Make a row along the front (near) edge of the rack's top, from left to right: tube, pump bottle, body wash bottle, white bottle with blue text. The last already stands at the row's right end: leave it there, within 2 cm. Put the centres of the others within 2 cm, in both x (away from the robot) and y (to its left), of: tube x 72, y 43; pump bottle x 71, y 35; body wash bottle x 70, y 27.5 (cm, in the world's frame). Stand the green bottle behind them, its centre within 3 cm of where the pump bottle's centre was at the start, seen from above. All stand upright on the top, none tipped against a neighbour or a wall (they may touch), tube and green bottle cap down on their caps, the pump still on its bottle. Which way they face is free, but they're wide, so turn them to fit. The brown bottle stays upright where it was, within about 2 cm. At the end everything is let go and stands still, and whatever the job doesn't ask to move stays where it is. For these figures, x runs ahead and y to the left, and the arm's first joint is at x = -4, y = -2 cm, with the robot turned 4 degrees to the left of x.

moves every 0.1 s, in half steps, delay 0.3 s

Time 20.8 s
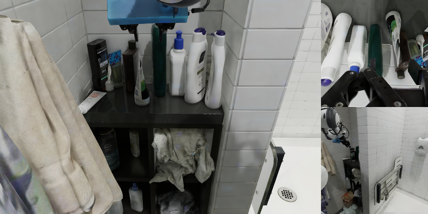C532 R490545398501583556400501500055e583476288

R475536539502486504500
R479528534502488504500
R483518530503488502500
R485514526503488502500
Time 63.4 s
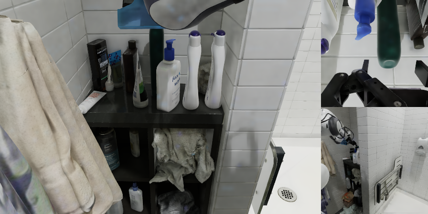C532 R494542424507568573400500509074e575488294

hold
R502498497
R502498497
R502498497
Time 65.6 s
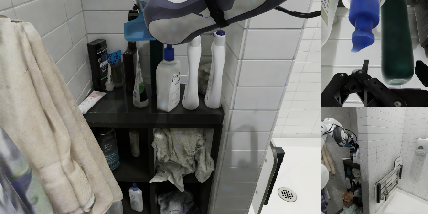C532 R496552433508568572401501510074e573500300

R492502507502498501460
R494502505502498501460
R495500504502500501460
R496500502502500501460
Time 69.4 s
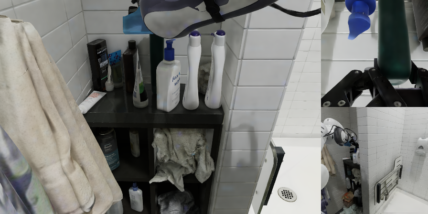C532 R495548434507568573400501510045e573501301

hold
R512498511
R524496521
R548494526502502501490
R564494528
R553494523
R549498512
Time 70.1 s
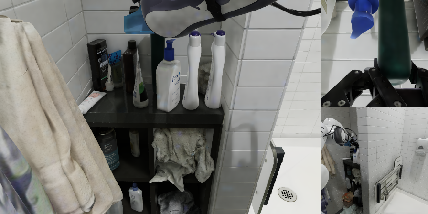C532 R497548435508568573401501510045e574500301

R540500503
R535502497
R534502495
R522502497
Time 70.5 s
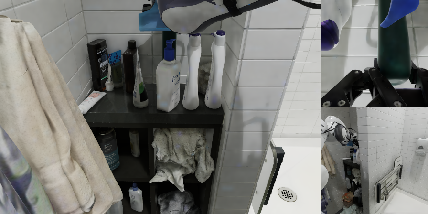C532 R505548439509568573401502512045e577497301

R515506496
R508510499
R504514501
R503516502
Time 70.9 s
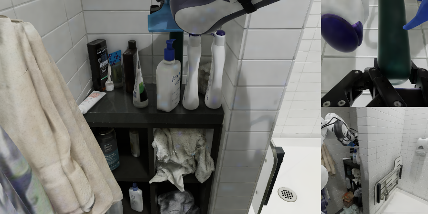C532 R510548438510568572401502511045e580492300

R501514506
R498512506
R497506508
R497500508504500505490
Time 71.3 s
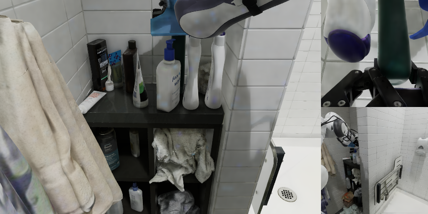C532 R512551437510569572401502511044e580491300

R495500506
R495500506
R495500506
R495500506
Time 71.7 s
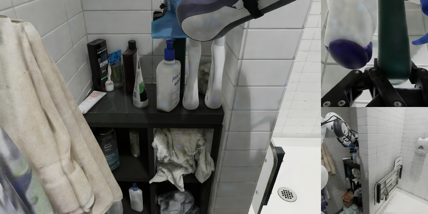C532 R512552437510569572401502511044e581491300

R495500506
R496498505
R498498503
hold
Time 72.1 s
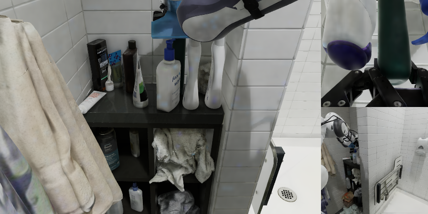C532 R512552437509568572401501511044e581491300

hold
hold
hold
R499500502500500500529
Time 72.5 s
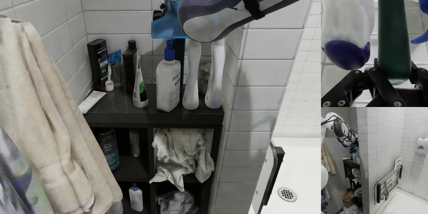C532 R511552438508568573401500511044e581491300

R499500502500500500529
R499500502500500500529
R500502503500500500521
R500506500498500499513
R500506500
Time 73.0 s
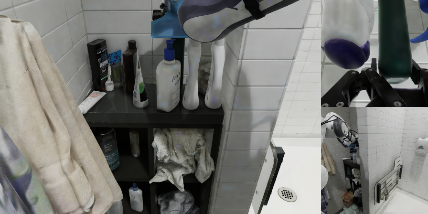C532 R511551438508568573401500511056e581491300

R500506500
R500506500
R500506500
R500506500
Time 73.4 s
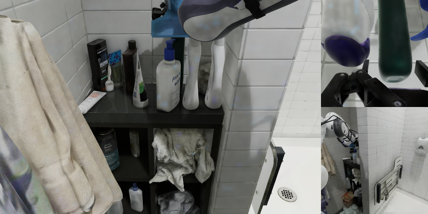C532 R511551438508568573401500511073e581491300

R500506500
R500506500
R500506500
R498488486
R497472470
R494448448
R495430424
R496428402493500500500
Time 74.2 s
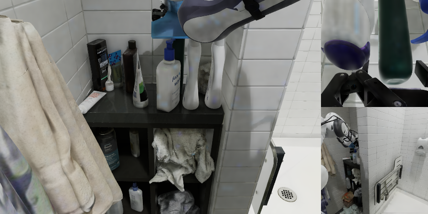C532 R511552438508568573401500511073e581490300

R502434388490502500500
R505444384487502500500
R509454379486502502500
R510462377484502501500
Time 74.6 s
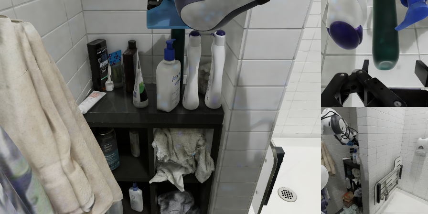C532 R508543432507568573400500510073e581485296

R511466376484500501500
R514478402487500500500
R514480405487500500500
R515484411487500500500
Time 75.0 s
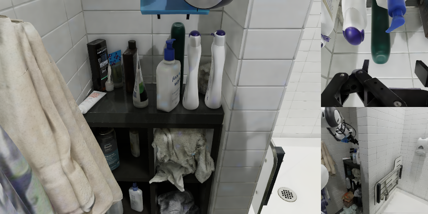C532 R506536418506571570400500510073e584475288

R512484411488500499500
R511484416488500499500
R511486426490500500500
R513488437493500500500
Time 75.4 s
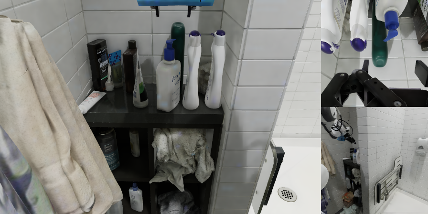C532 R506532407506575566400499509073e587469282

R514490445493500500500
R513492452493500500500
R512494454494500501500
R511492458
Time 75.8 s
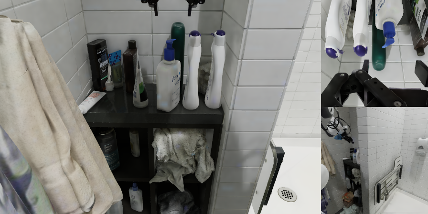C532 R505530400506577564400500509073e589466278

R511494458494500501500
R511492458
R511494466
R512494471
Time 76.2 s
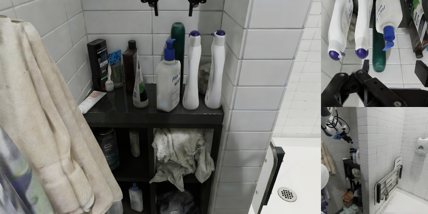C532 R505530396505578563400500509073e590464276

R511496476
R510496477
R510496477
R510496480
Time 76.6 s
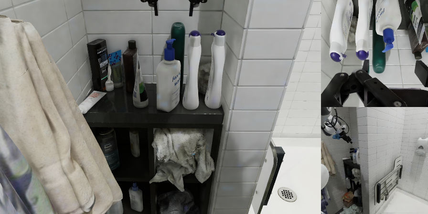C532 R505529394505578562400500509073e591464275

R508496486
R505498494
hold
hold
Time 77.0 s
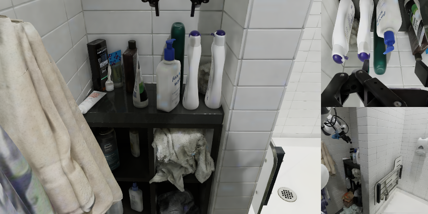C532 R506529392505579561400500509073e592463274

R499502504
R499500504
R498500506
R498500506
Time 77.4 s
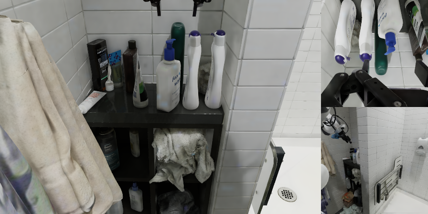C532 R507529391505579561400500509073e593462273

R496500505
R496500505
R495500504
R495500504
R495500504
R495500504
R496500505
R496500505
R496500505
R498502503
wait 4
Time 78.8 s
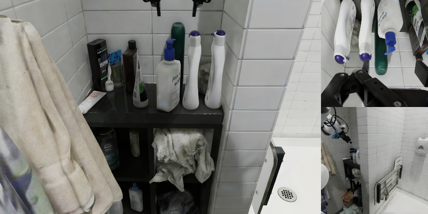C532 R507529391505579561400500509073e592462273

done
